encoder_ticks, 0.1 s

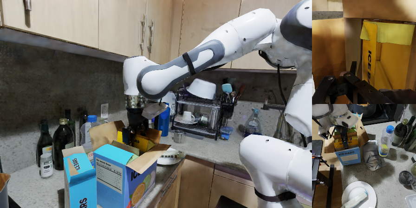R joints 68 -19 -58 -132 -27 118 16, 477 27 203, -1 -13 -99, -13 98 -12, 80. Camera 90 469 478, 57 -81 -17, -81 -58 7
2819,1833,1386,541,1746,3394,2230,80

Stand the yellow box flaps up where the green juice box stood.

2815,1828,1386,522,1736,3423,2236,80
